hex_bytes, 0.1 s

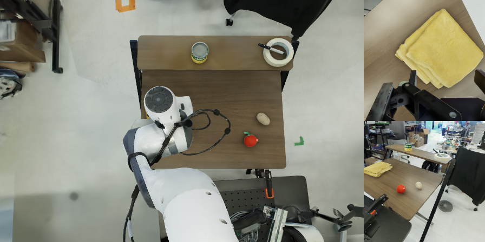R -52 939 151, 0 100 0, -83 0 56, 90. Camera 1095, 0 99 16, 100 0 0

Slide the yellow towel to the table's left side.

80080080080080080001A
